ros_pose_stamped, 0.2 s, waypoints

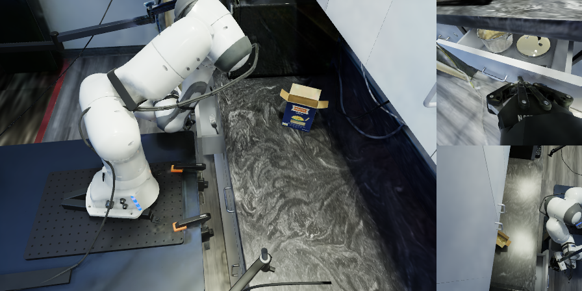R 200 416 -82, 58 40 -71, 38 -90 -19, 0. Camera 189 -567 869, 8 66 -75, 99 -13 0
pose: {position: {x: 0.1998, y: 0.4163, z: -0.0824}, orientation: {x: -0.912, y: -0.150, z: -0.346, w: 0.160}}
gripper: {position: 0.0000}

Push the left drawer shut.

pose: {position: {x: 0.2461, y: 0.4133, z: -0.0865}, orientation: {x: -0.906, y: -0.150, z: -0.368, w: 0.148}}
